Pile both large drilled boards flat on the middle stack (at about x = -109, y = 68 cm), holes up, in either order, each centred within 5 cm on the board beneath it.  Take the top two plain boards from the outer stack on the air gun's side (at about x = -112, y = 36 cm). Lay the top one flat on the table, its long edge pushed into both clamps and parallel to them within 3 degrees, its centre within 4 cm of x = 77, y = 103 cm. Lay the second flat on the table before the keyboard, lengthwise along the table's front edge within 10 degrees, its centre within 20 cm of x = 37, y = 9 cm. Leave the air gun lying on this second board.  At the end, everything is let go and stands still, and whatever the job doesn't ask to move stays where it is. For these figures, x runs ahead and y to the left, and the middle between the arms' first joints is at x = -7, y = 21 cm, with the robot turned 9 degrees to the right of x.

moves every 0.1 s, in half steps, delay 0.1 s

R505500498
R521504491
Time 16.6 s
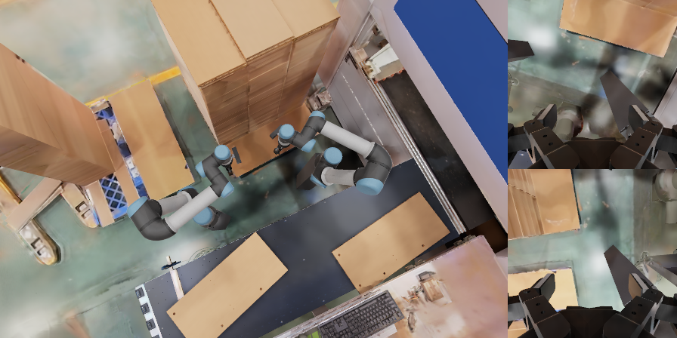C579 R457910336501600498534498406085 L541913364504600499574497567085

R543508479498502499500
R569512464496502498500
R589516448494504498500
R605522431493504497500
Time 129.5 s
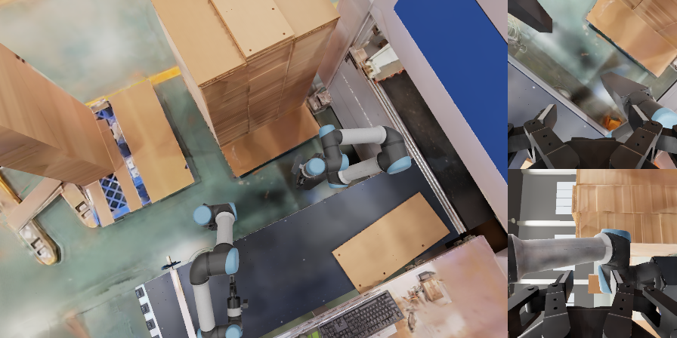C579 R464918177493500600500600500045 L562877315496600507543495590085

L502512442498486499500
L506518422496482498500
L514522404494480500500
L525526389494476500500
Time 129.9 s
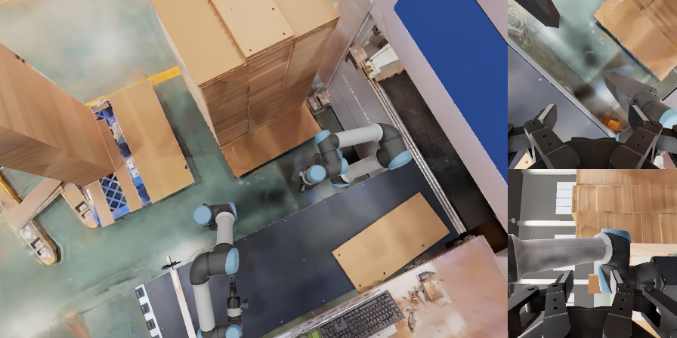C579 R464918177493500600500600500045 L563879305495600505535497594085

L540532374494472498500
L561538361495470496500
L582542352495468496500
L605546349493466495500
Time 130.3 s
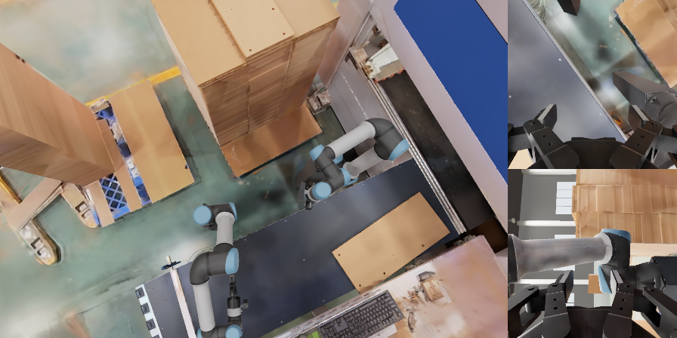C579 R464918177493500600500600500045 L569884285496600501520500598085

L628550350494464493500
L653554358497464492500
L678558371499464493500
L698560385499464493500
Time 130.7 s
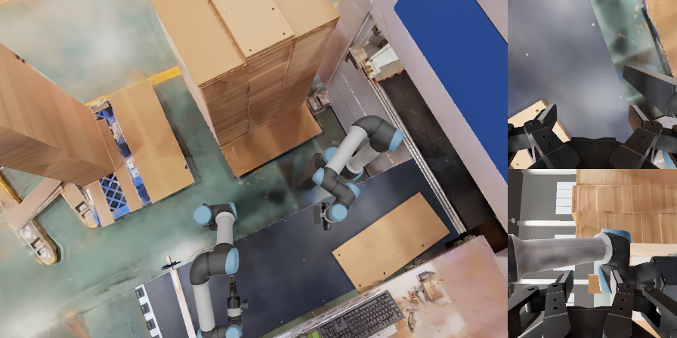C579 R464918177493500600500600500045 L595894255500600497496503600085

L713560405497462492500
L725562429499464491500
L732562454499464491500
L731564477501468492500
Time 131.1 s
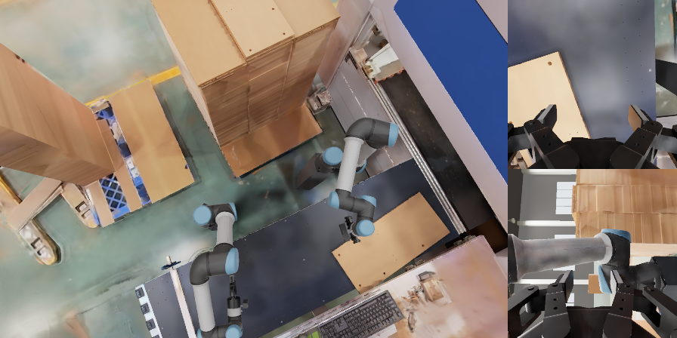C579 R464918177493500600500600500045 L628903239505600496475505597085

L724562498503468493500
L711558519505470493500
L692554533504472495500
L671546541502476494500
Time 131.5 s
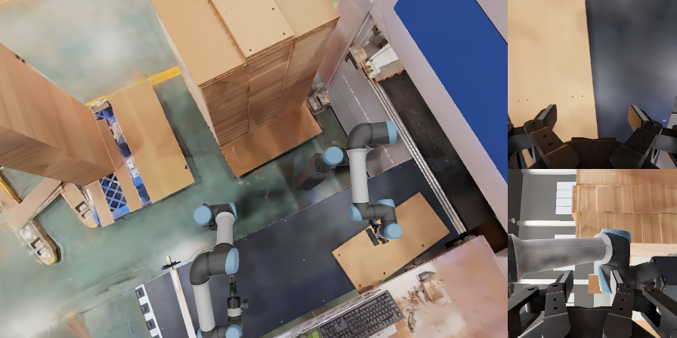C579 R464918177493500600500600500045 L674916239511599500454505589085

L646542546502480496500
L617534542503484497500
L585528536503488499500
L552518522503494499500
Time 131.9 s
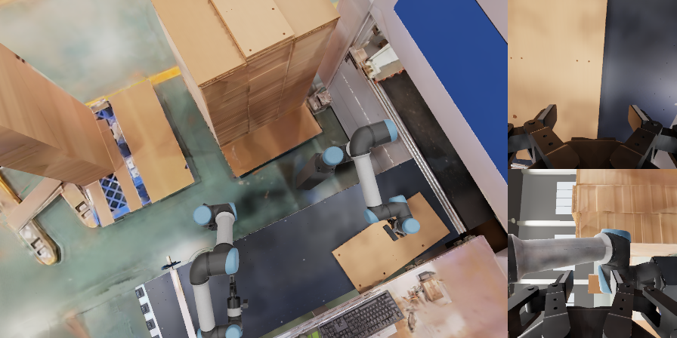C579 R464918177493500600500600500045 L699922246513599503444505582085

L524508510
L507504503
hold
hold
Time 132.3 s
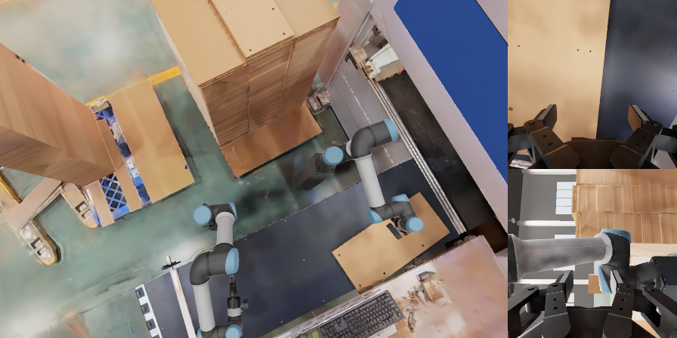C579 R464918177493500600500600500045 L703924248513599504442505582085

hold
L511500494
L536502481501500498500
L577504461502500496500
L620510446503502493500
L660520439503502493500
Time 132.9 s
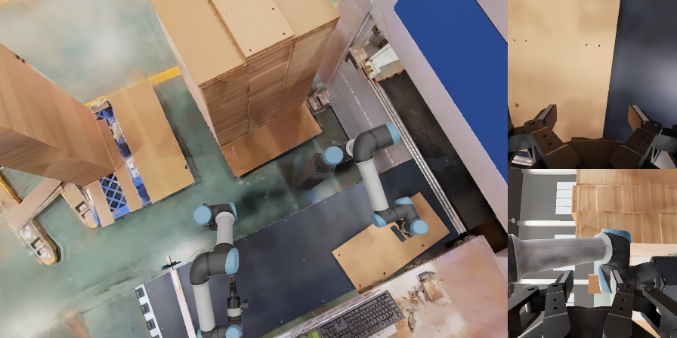C579 R464918177493500600500600500045 L712925244514599504442505582085

L694534440504504491500
L724552451506504490500
L743570469509504489500
L752588495508502490500
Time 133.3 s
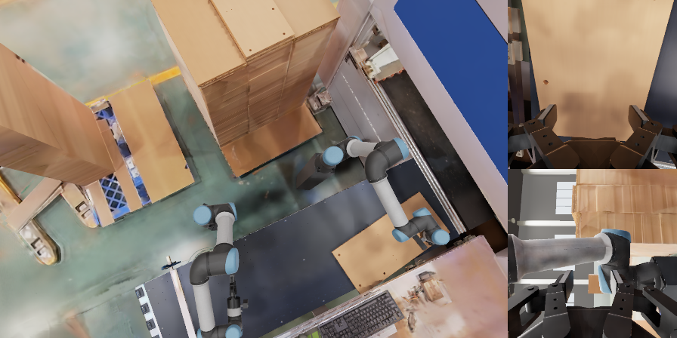C579 R464918177493500600500600500045 L748931234520598507445506583085

L751604521510502491500
L741612545510502491500
L721614562512502492500
L690612575510502496500
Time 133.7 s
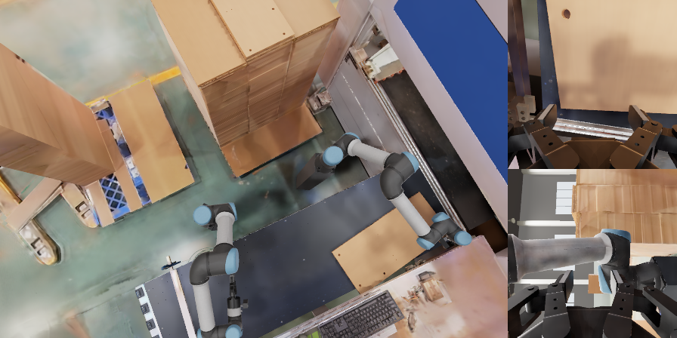C579 R464918177493500600500600500045 L793950238526596513446504584085

L653598575510502498500
L612580564507500499500
L567550541
L529524519
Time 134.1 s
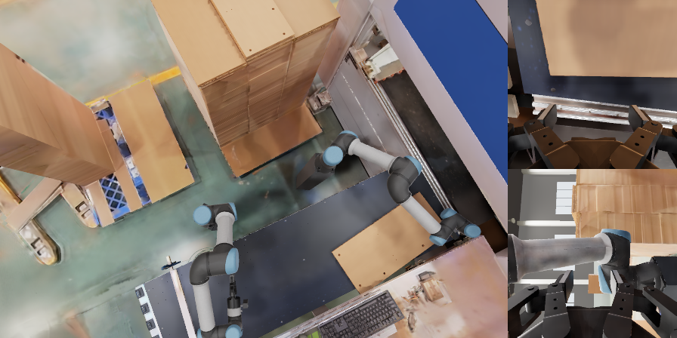C579 R464918177493500600500600500045 L818965250528594517447500585085

L508508506
hold
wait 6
L497512501
L497524503
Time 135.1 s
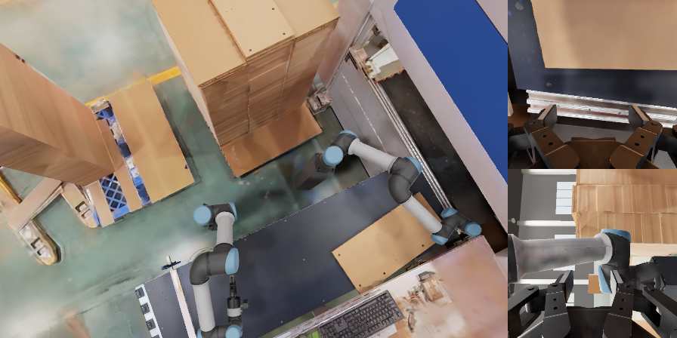C579 R464918177493500600500600500045 L822968252528594518447500585085

L494534504501502498500
L494534504
L493534506
L496520500
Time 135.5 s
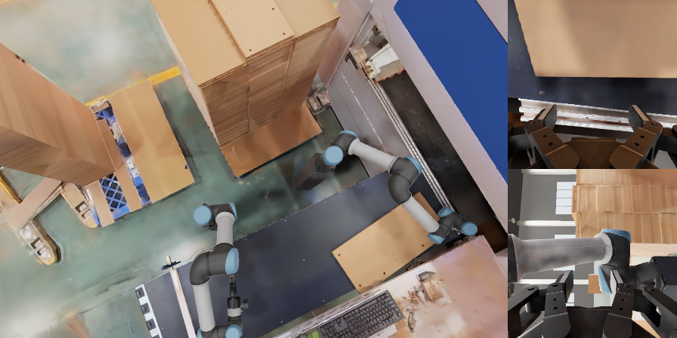C579 R464918177493500600500600500045 L821974253529594518447500585085

L491522496
L488524493
L486524492
L485516489
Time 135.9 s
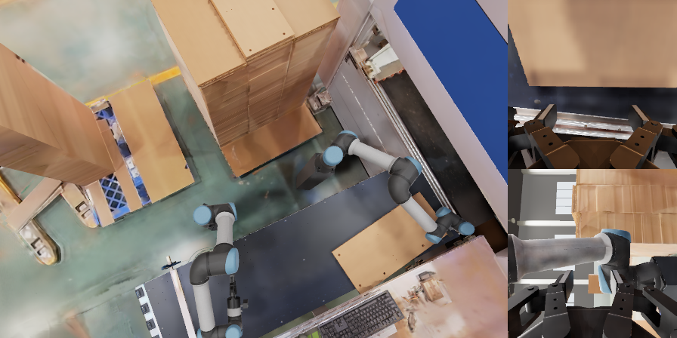C579 R464918177493500600500600500045 L820977253529594518447500585085

L481510488
L476506484
L476498484
L474494480500502500500
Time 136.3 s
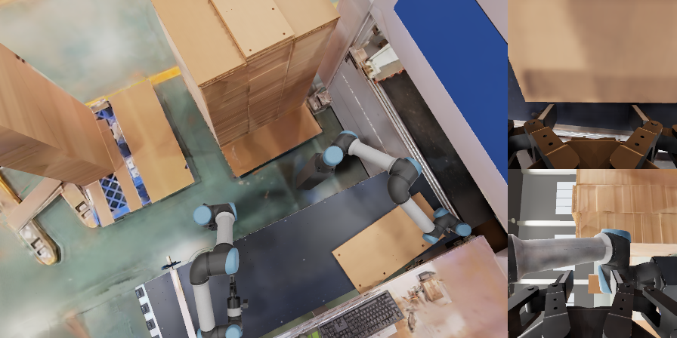C579 R464918177493500600500600500045 L817980252529594518447500585085

L473492478
L470492474497502501500
L468492473
L466492473497504501500
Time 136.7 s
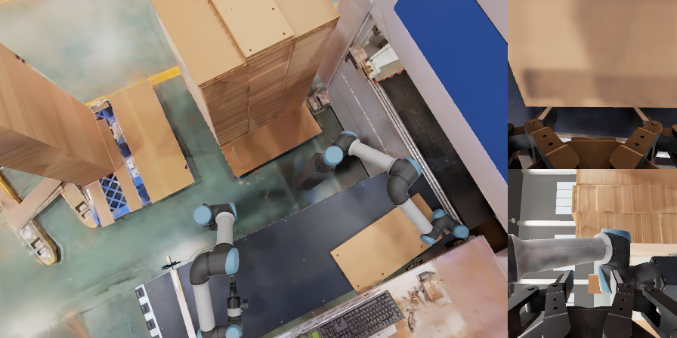C579 R464918177493500600500600500045 L813980249528594518448500585085

L464494472
L473494478
L471494477499502502500
L469494476498502504500
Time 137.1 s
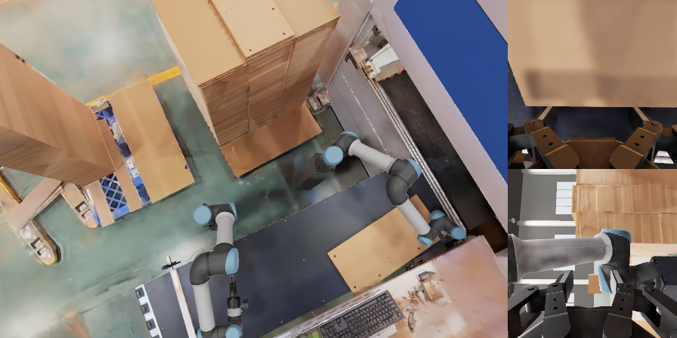C579 R464918177493500600500600500045 L809980246529594517449500586085

L461496473498502506500
L463496474496502505500
L461496473496504505500
L461496473496504505500
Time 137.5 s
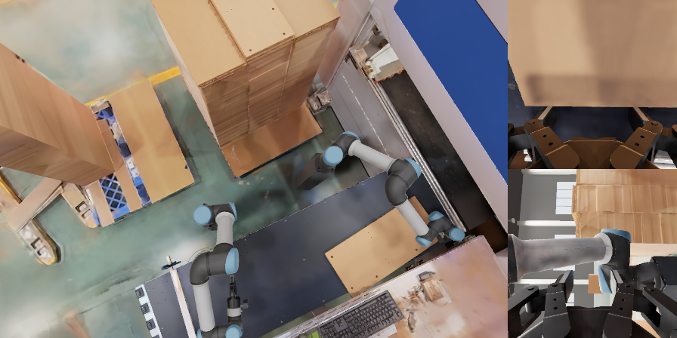C579 R464918177493500600500600500045 L804980243526595516449500586085

L461496473498504506500
L467496475
L467496475498502504500
L465496475
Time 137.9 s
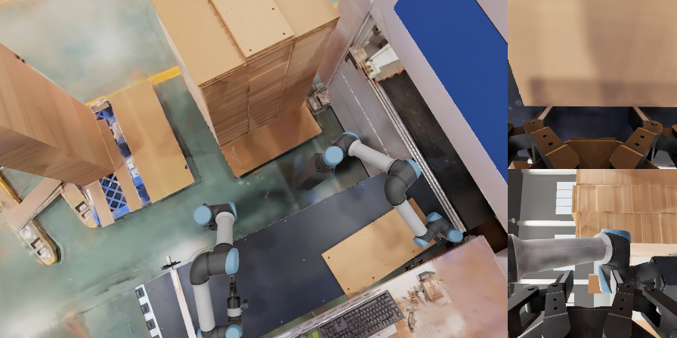C579 R464918177493500600500600500045 L799980240524596514450499587085

L461496473496502505500
L461496475496504505500
L461496475496504505500
L461496475498504504500
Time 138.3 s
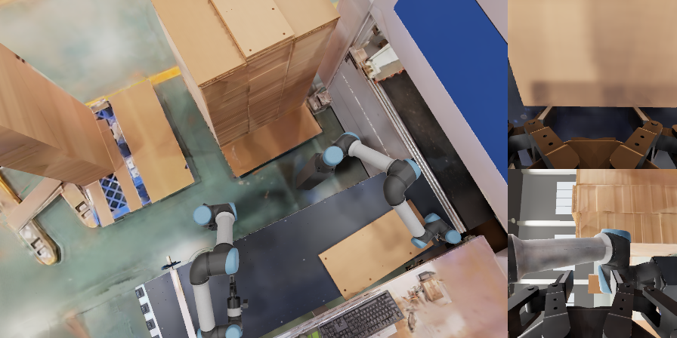C579 R464918177493500600500600500045 L794980238522597513451500587085

L461494473498502506500
L466496477
L466496477496502505500
L464496476
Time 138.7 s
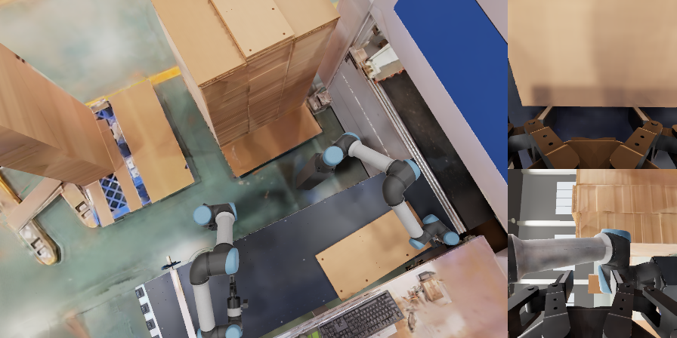C579 R464918177493500600500600500045 L790980235520597512452499588085

L461494475496504505500
L461494475498504504500
L461494475498504506500
L461496475
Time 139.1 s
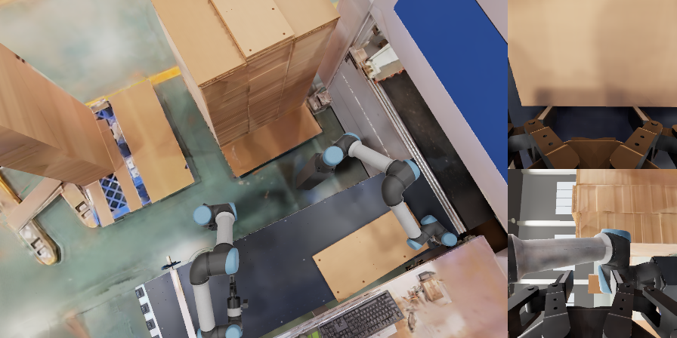C579 R464918177493500600500600500045 L784981232518598510453500588085

L461496475496502505500
L465496479
L465494479496502505500
L465494479498504504500
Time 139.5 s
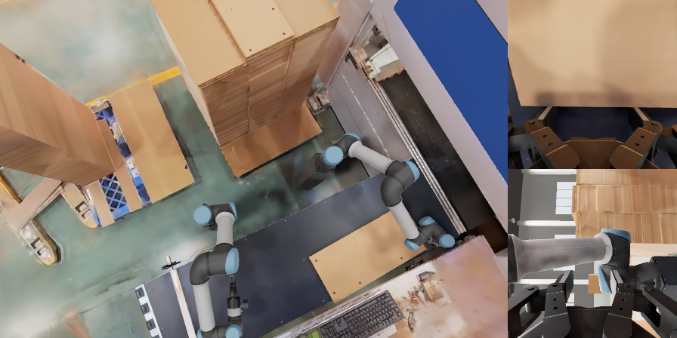C579 R464918177493500600500600500045 L779981229515598508454500589085

L460494477498504506500
L460494477498504506500
L460494477498502506500
L460496477498502506500
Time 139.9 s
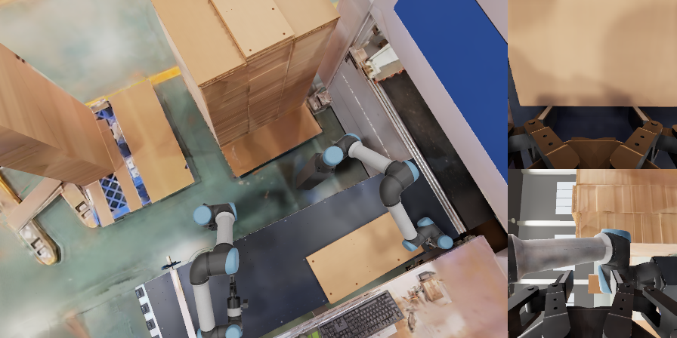C579 R464918177493500600500600500045 L774981226513599507455499589085

L460496477
L465496481497502503500
L465494481497504503500
L463494480496504505500
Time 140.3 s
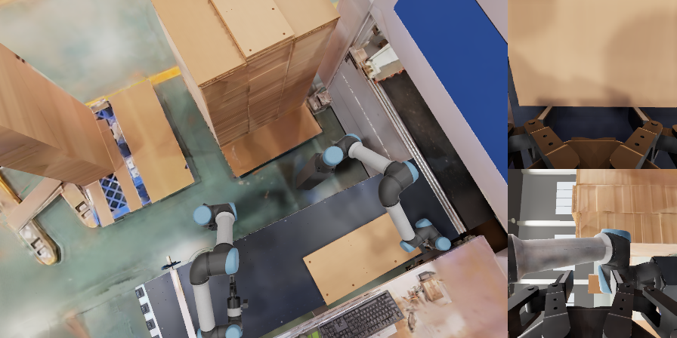C579 R464918177493500600500600500045 L769981224511599506456500590085

L460494477498504506500
L460494477
L462494477498502504500
L459494479496502505500
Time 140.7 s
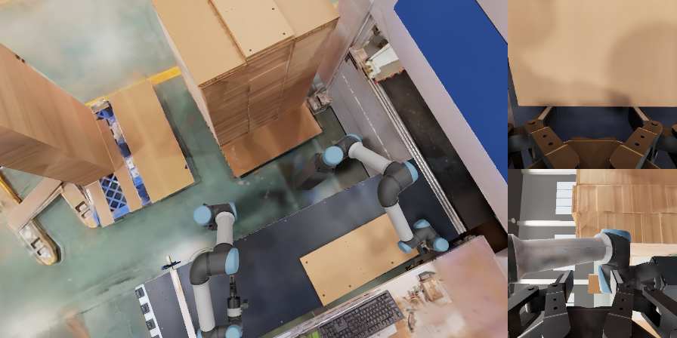C579 R464918177493500600500600500045 L764981221508600505457499590085

L461494479496502505500
L465494481
L465494479498502504500
L463494480
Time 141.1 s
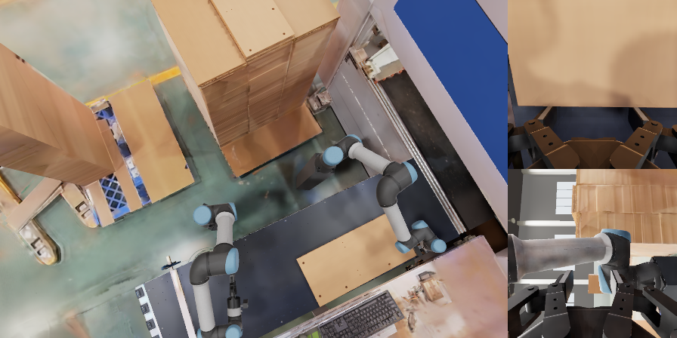C579 R464918177493500600500600500045 L759981219506600503457500590085

L459494479498504504500
L461494479
L461494479
L461494479497502503500
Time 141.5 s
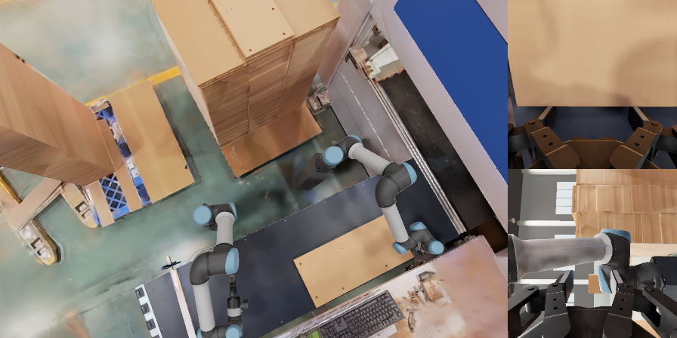C579 R464918177493500600500600500045 L755981216505600503459499591085

L459492479
L465492481498504504500
L465492481
L464492483
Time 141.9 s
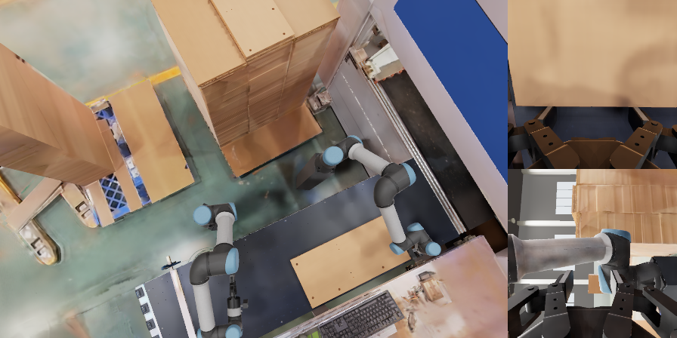C579 R464918177493500600500600500045 L749981214503600502460499591085

L461494479
L461492479498504499500
L461492479
L458492480
